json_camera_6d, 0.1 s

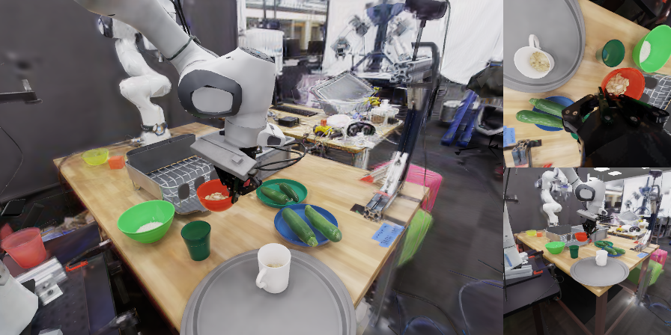R -46 77 633, -16 82 55, -82 -42 39, 5. Camera 497, -5 -90 -44
{"arm": {"position": [-0.046, 0.077, 0.633], "rotation": [-0.552, 0.385, -0.740, -0.819, -0.417, 0.394], "gripper": 0.005}}

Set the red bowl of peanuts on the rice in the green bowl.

{"arm": {"position": [-0.049, 0.076, 0.630], "rotation": [-0.566, 0.384, -0.729, -0.815, -0.396, 0.424], "gripper": 0.000}}
